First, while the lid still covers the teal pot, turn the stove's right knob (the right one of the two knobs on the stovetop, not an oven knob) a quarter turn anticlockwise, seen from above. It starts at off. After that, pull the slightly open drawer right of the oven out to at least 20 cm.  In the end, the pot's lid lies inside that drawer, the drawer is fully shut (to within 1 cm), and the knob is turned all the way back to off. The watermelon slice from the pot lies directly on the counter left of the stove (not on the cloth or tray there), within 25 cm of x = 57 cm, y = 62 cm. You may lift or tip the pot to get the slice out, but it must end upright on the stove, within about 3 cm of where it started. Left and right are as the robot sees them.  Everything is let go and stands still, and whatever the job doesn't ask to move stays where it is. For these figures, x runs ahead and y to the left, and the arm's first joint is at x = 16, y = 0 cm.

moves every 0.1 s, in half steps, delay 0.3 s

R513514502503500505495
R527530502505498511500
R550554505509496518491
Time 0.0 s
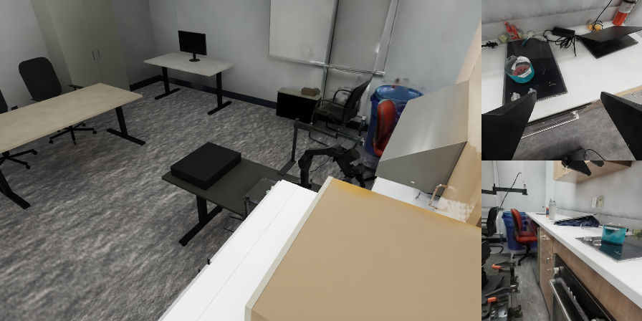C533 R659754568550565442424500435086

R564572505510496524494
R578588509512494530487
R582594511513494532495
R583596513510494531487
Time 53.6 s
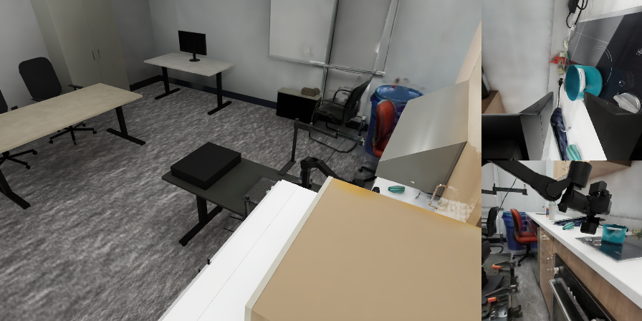C533 R699784567590525463473596500040

hold
hold
hold
hold
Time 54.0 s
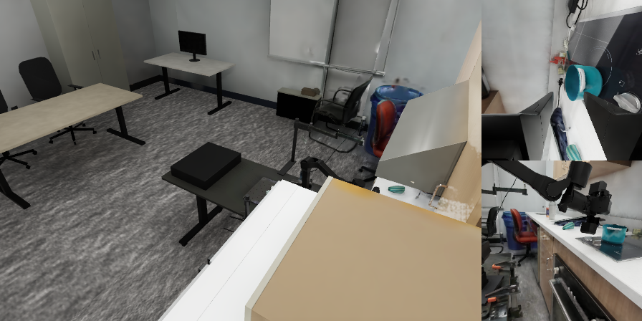C533 R699784567590525463473596500040

hold
hold
hold
hold
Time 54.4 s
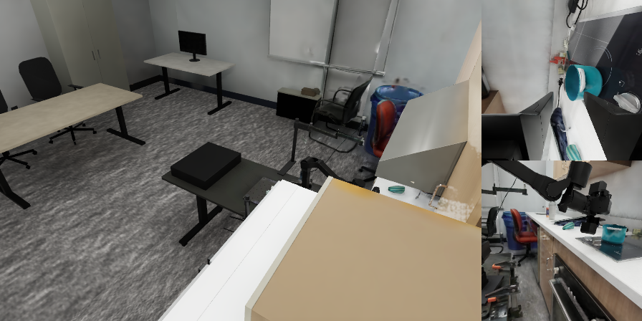C533 R699784567590525463473596500040

done
